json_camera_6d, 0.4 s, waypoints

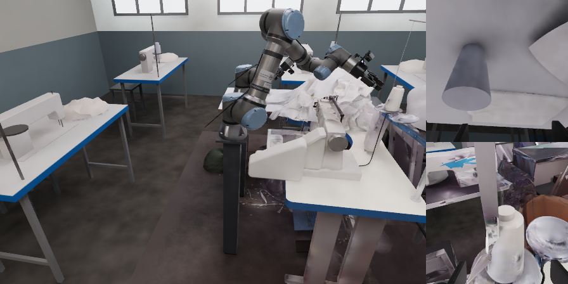R 849 -275 1364, 71 67 -21, -58 40 -71, 87. L 555 -583 2489, -66 68 32, 6 47 -88, 87. Camera 812, -2 -88 -48
{"right": {"position": [0.849, -0.275, 1.364], "rotation": [0.394, -0.627, -0.673, -0.579, 0.399, -0.711], "gripper": 0.087}, "left": {"position": [0.555, -0.583, 2.489], "rotation": [0.748, 0.563, 0.350, 0.059, 0.469, -0.881], "gripper": 0.087}}

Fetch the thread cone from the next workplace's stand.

{"right": {"position": [0.849, -0.275, 1.364], "rotation": [0.394, -0.626, -0.672, -0.579, 0.399, -0.711], "gripper": 0.088}, "left": {"position": [0.574, -0.594, 2.542], "rotation": [0.717, 0.583, 0.382, 0.082, 0.474, -0.877], "gripper": 0.087}}
